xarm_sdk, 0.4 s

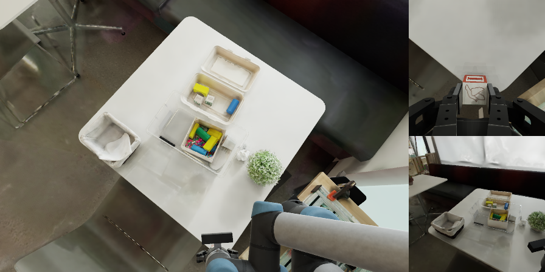R 107 279 55, 0 0 -100, -59 -81 0, 28. Camera 274 197 945, 19 -16 -97, -64 -77 0
arm.set_servo_cartesian([106.9, 278.8, 54.8, 179.8, 0.2, -36.3])
arm.set_gripper_position(279)

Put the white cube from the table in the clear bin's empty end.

arm.set_servo_cartesian([158.2, 260.2, 152.2, 183.4, 1.6, -23.0])
arm.set_gripper_position(2)
